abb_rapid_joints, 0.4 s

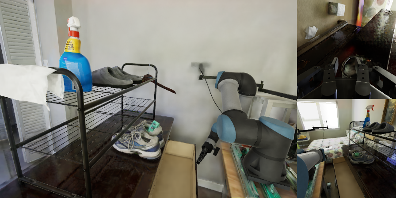R joints -268 -24 106 -111 -66 89, 246 -290 -245, 38 81 -45, -4 50 87, 35. Camera 308 691 447, 33 -91 -26, -94 -35 5
MoveAbsJ [-267.9,-24.3,105.9,-111.1,-65.6,88.6], vmax, fine, tool0;
g_MoveTo 34.9;

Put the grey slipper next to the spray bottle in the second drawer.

MoveAbsJ [-268.1,-44.3,119.9,-114.1,-62.3,89.5], vmax, fine, tool0;
g_MoveTo 39.8;
